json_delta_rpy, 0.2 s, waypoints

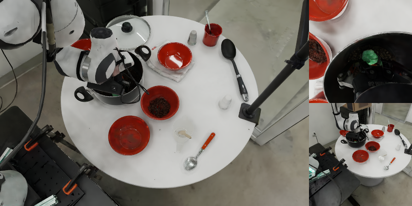R 512 76 23, -5 -5 -100, -40 92 -2, 52. Camera 248 -368 871, 34 30 -89, 64 -77 -1

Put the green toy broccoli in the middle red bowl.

{"arm": {"position": {"x": -1.5, "y": 0.3, "z": 1.7}, "rotation": {"roll": 0.0, "pitch": 0.0, "yaw": 0.4}, "grip": 0.13}}
